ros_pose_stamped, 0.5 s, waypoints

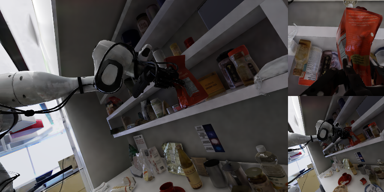R 629 -277 600, 74 -12 -67, 8 99 -9, 28. Camera 189 -666 543, 55 82 13, 79 -46 -41
pose: {position: {x: 0.6293, y: -0.2767, z: 0.5999}, orientation: {x: 0.020, y: 0.912, z: -0.057, w: 0.405}}
gripper: {position: 0.0280}

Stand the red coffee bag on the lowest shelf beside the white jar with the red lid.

pose: {position: {x: 0.6680, y: -0.2832, z: 0.6029}, orientation: {x: 0.025, y: 0.912, z: -0.070, w: 0.402}}
gripper: {position: 0.0005}
